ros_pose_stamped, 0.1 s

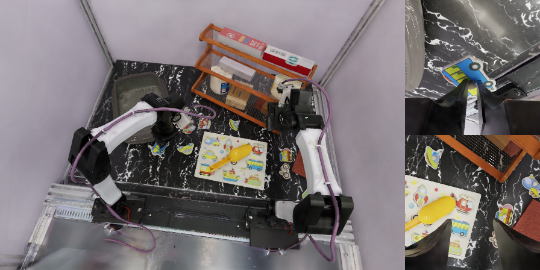R 320 -289 213, 63 11 -77, 15 -99 -2, 53. L 239 150 142, 5 -2 -100, -78 -63 -3, 12. Camera -165 -34 975, 48 3 -88, 6 -100 1
right_pose: {position: {x: 0.3197, y: -0.2893, z: 0.2129}, orientation: {x: -0.937, y: -0.068, z: -0.341, w: 0.034}}
right_gripper: {position: 0.0526}
left_pose: {position: {x: 0.2387, y: 0.1502, z: 0.1424}, orientation: {x: -0.902, y: 0.431, z: -0.029, w: 0.000}}
left_gripper: {position: 0.0125}

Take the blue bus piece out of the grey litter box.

right_pose: {position: {x: 0.3196, y: -0.2893, z: 0.2131}, orientation: {x: -0.937, y: -0.067, z: -0.341, w: 0.034}}
right_gripper: {position: 0.0520}
left_pose: {position: {x: 0.2392, y: 0.1396, z: 0.0783}, orientation: {x: -0.867, y: 0.497, z: -0.037, w: -0.017}}
left_gripper: {position: 0.0000}
